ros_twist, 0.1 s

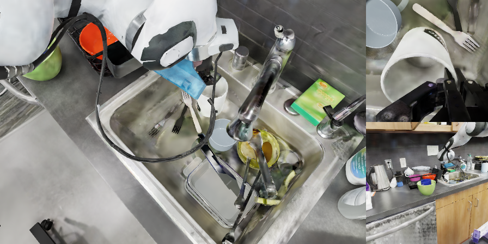R 754 -128 14, 17 -2 -99, -1 100 -2, 8. Camera 417 -356 560, 34 30 -89, 65 -76 0

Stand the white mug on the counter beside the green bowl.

twist: {linear: {x: 0.002, y: -0.003, z: 0.004}, angular: {x: 0.00, y: 0.00, z: 0.00}}
gripper: {position: 0.000}
